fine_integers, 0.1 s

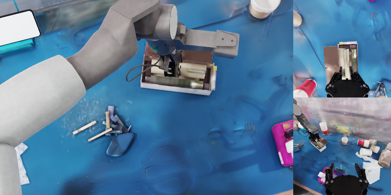R 265 -438 262, 76 32 -57, 38 -93 -1, 70. L 443 -89 63, -8 -24 -97, -95 31 0, 24. Camera 164 36 973, 23 -4 -97, -18 -98 0
26484,-43781,26185,-25796,-5053,-13537,7020,44290,-8876,6304,17174,-23707,2188,2359

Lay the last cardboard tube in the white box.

26484,-43782,26185,-25796,-5053,-13537,7020,44273,-8884,7829,17193,-23666,2196,2244
